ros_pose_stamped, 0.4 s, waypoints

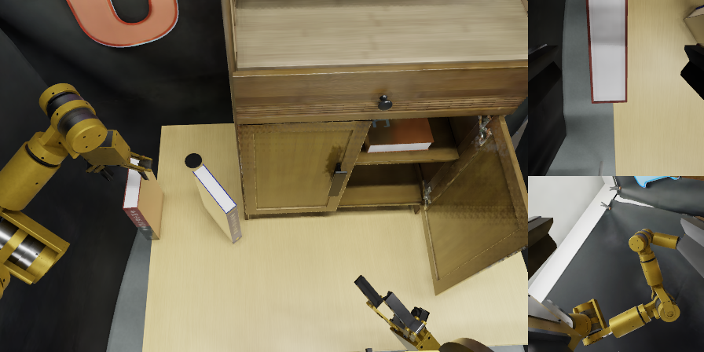R 173 -215 455, 54 60 59, 52 32 -80, 79. L 497 320 323, 13 -1 -99, -2 -100 0, 79. Camera 6 -2 1251, 46 -2 -89, -4 -100 0
right_pose: {position: {x: 0.1732, y: -0.2146, z: 0.4547}, orientation: {x: -0.436, y: 0.122, z: -0.389, w: 0.802}}
right_gripper: {position: 0.0795}
left_pose: {position: {x: 0.4973, y: 0.3205, z: 0.3230}, orientation: {x: 0.998, y: -0.011, z: 0.065, w: 0.003}}
left_gripper: {position: 0.0788}

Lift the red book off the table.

right_pose: {position: {x: 0.1733, y: -0.2146, z: 0.4547}, orientation: {x: -0.436, y: 0.122, z: -0.389, w: 0.802}}
right_gripper: {position: 0.0801}
left_pose: {position: {x: 0.5208, y: 0.3283, z: 0.2426}, orientation: {x: 0.997, y: -0.001, z: 0.071, w: 0.006}}
left_gripper: {position: 0.0798}
